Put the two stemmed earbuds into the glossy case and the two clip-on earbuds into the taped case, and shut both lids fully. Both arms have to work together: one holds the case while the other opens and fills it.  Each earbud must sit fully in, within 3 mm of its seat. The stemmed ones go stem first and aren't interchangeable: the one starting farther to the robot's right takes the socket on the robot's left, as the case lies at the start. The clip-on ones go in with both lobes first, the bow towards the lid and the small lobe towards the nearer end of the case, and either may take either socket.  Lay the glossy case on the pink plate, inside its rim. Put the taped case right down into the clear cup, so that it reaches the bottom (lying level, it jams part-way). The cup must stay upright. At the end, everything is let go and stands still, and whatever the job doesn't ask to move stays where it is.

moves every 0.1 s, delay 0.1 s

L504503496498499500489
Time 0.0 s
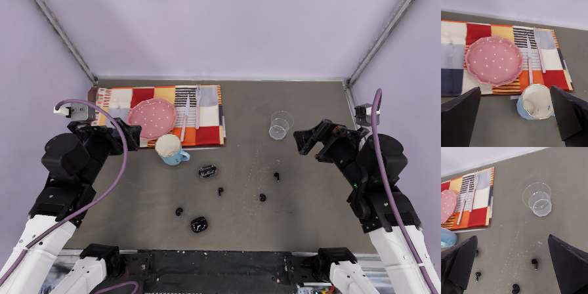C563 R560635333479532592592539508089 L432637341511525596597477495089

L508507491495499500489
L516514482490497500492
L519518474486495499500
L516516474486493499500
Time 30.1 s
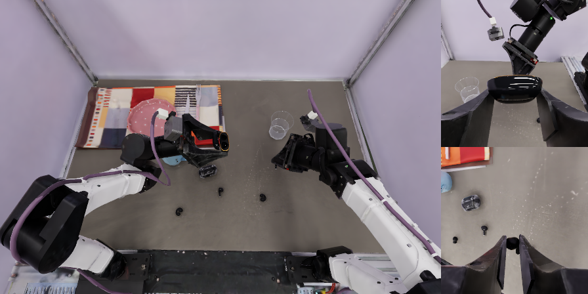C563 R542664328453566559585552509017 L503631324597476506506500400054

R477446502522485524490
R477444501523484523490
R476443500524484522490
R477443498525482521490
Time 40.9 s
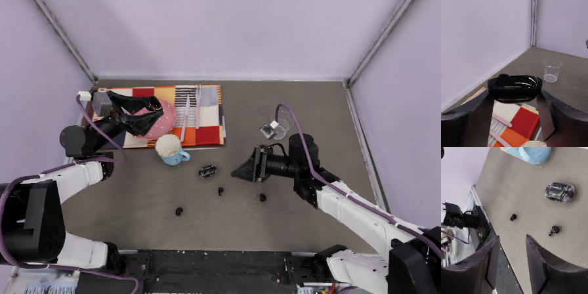C563 R510662316411535530545577544034 L456629354580474554556502418054

R494523503486505478500 L495507510497498500490
R495526503486505476500 L495507510497498500490
R496528501486504475500 L495507509497499500490
R496527501486504474500 L497505506
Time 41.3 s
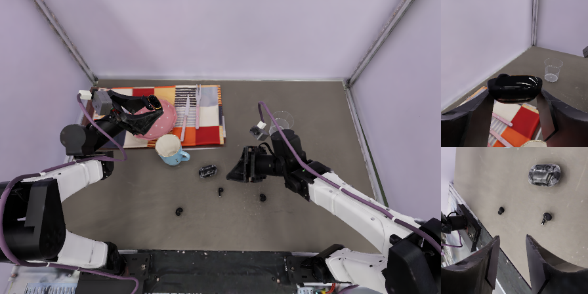C563 R507668316422556528563572531034 L455630355580475555557501418054

R496525501487503474500 L498502503
R496523501488502474500
R496522500488502473500
R496520500489501473500
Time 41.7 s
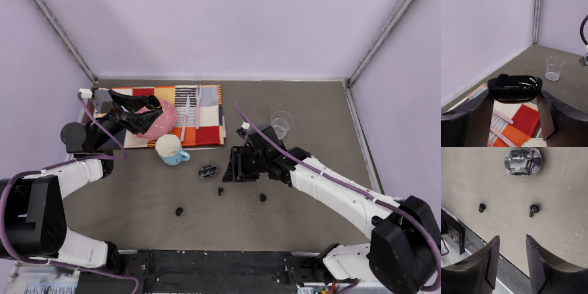C563 R505674316440577521580557521034 L454631357579476556557499418054

R496518500490500472500
R496517499490500472500
R497516498490499472500
R499515497491499474500
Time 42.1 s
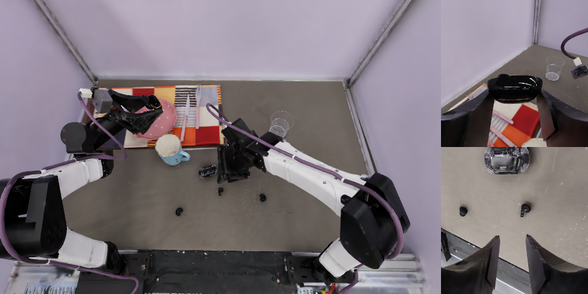C563 R501679316461591513591536519034 L454631357579476556557499418054

R502513496492500478500
R504511496492500480500
R503509497493500481500
R500509498493500481500
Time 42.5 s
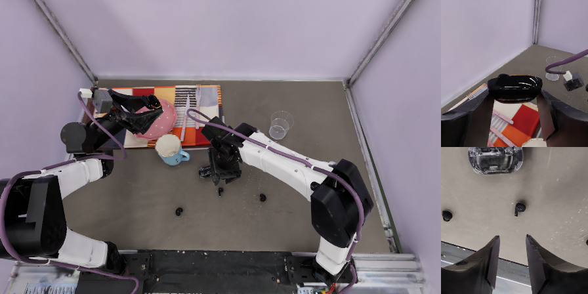C563 R500681316479597507596520520034 L454631357579476556557499418054

R500509497494500483500
R502509496494500485500
R505507495495501489500
R505504497496501493500
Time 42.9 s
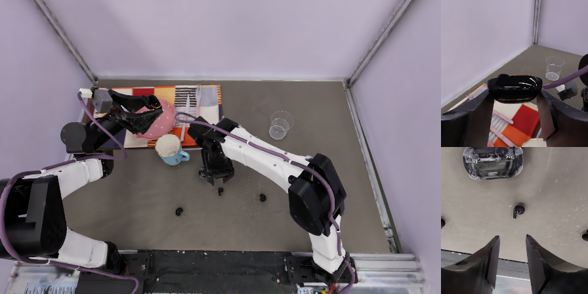C563 R498683316494600503598505521034 L454631357579476556557499418054

R504503498497502496500
R501503499497501497500
R499503500498501498500
R499503500
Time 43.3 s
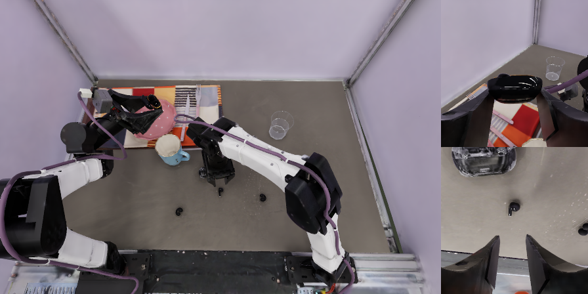C563 R499683316498600502598502521034 L454631357579476556557499418054

R500503499
hold
hold
hold
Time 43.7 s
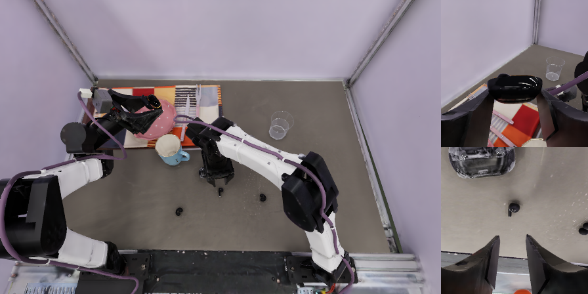C563 R499684316499600500598501520034 L454631357579476556557500418054

hold
R500505500
R500510500
R500520500
R501528499
R502533498
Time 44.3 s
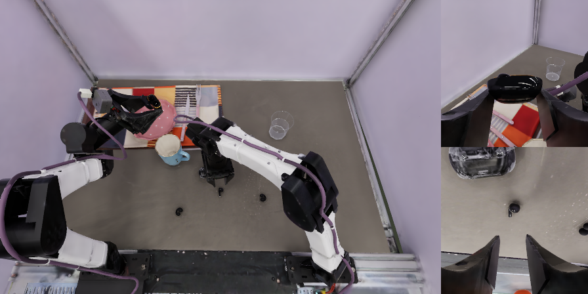C563 R499685315499600500598500520034 L454631357579476556557500418054

R501527499
R499522501
R498519502
R500519501
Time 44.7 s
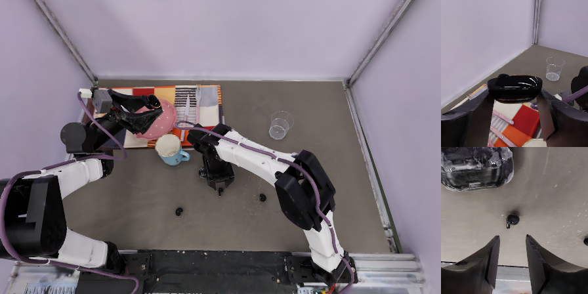C563 R499691315500600500598500520034 L454631357579476556557500418054

R501520500
R502519499
R502515499
R502515500
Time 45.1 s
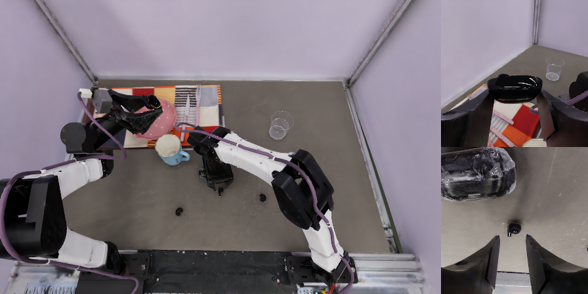C563 R499694315500600500598500520034 L454631357579476556557500418054

R502515500
R503515499
R503513498
R503510499
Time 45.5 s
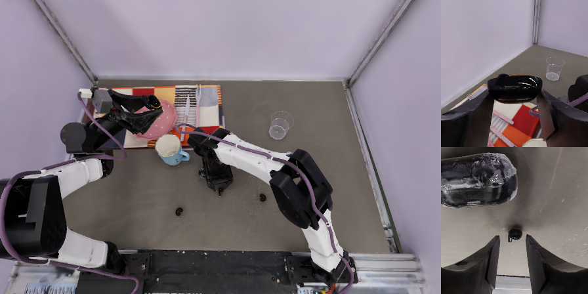C563 R499696315499600500598501520034 L454631357580476556557500418054

R503508499
R503508499
R503508499
R503507499
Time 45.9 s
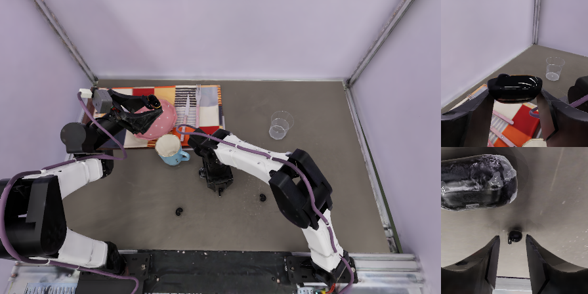C563 R499698315500600500598500520034 L454631357580476556557500418054

R502504500
R501502501
hold
hold
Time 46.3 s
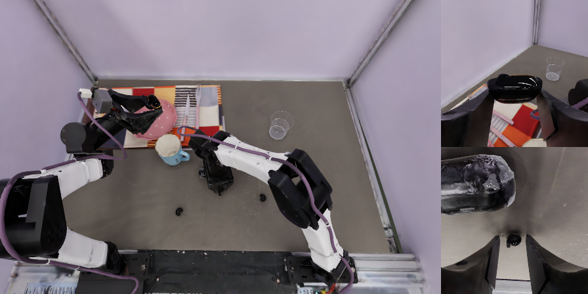C563 R499699315500600500598500520034 L454631357580476556557500418054

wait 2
R501501499
R501503499
R501504499
R500504500
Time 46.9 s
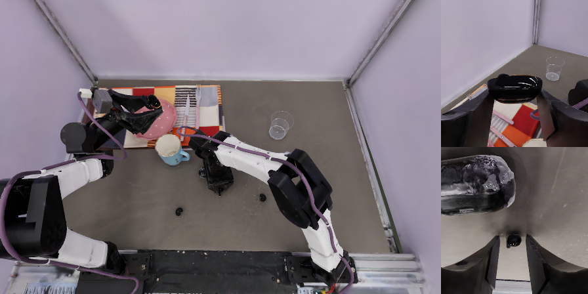C563 R499699315500600500598500520034 L454631357580476556557500418054

R499503500
hold
R499501500500499501466
R500500500500499501466
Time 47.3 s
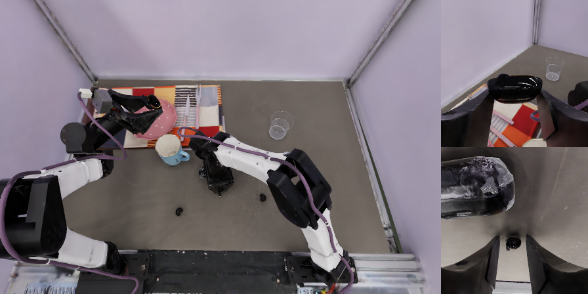C563 R500700315500600500598500520028 L454631357580476556557500418054

R499500500500499501478
R499500500500499501484
R499501500500499501484
R499500501500500501484
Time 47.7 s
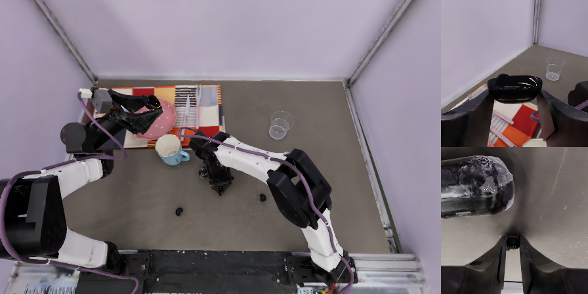C563 R500700315500600500598500521017 L454631357580476556557500418054

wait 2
R499494501
R499488500
R500473500501499501490
R501458500
R500457501502499502490
R503447501505495507490
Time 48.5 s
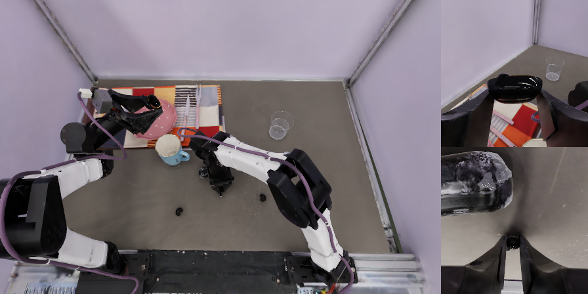C563 R500699314501600499598499522017 L454631357580476556557500418054

R508442500509491511490
R514441496511487514490
R517444495513484516490
R516450498514482518490
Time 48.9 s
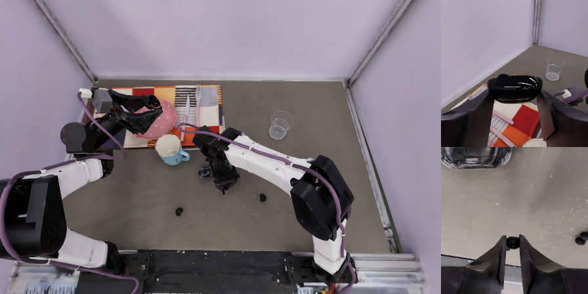C563 R503686312493600505595505530017 L454631357580476556557500418054

R514455500515481519490
R512456502516480520490 L506500497500501500490
R510455502516479520490 L511500493500503500490
R506456503516480520490 L523500485500507500490
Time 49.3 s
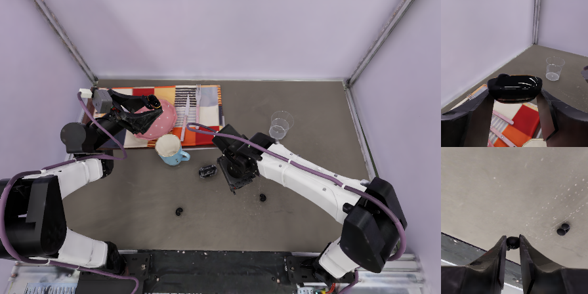C563 R510675310477596513587514547017 L454631357580476556557500418054

R504457504515480519490 L534500478500511500490
R501465503512484516490 L536501476500511500490
R500468503511484515490 L538503473499512500490
R500470502511485514490 L537506472498512500490
